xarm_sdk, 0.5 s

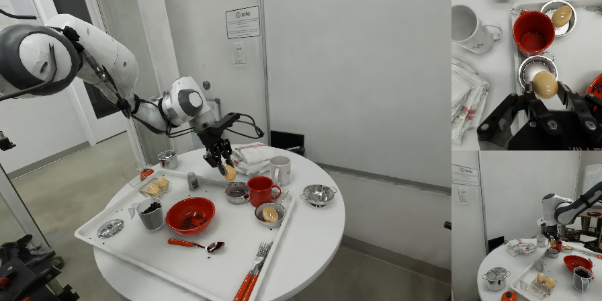R 751 -59 130, 3 -38 -93, -100 -2 -2, 40. Camera 133 -521 583, 72 53 -44, 54 -83 -13
arm.set_servo_cartesian([750.6, -58.6, 130.3, -178.6, -22.1, -89.4])
arm.set_gripper_position(398)

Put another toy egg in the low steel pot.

arm.set_servo_cartesian([754.9, -63.4, 130.5, -180.1, -22.2, -88.1])
arm.set_gripper_position(3)
